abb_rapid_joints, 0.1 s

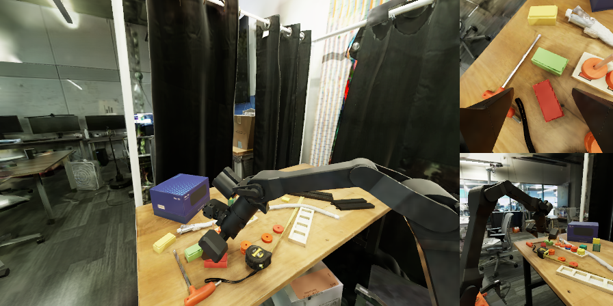R joints 20 110 89 -37 -13 -3, 441 205 58, 41 40 -82, 49 -86 -17, 80. Camera 97 392 429, 78 -58 -25, -60 -80 -3
MoveAbsJ [20.2,109.5,88.6,-36.7,-13.5,-2.6], vmax, fine, tool0;
g_MoveTo 79.7;

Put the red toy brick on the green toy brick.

MoveAbsJ [22.6,113.1,95.5,-44.2,-7.4,10.2], vmax, fine, tool0;
g_MoveTo 79.3;
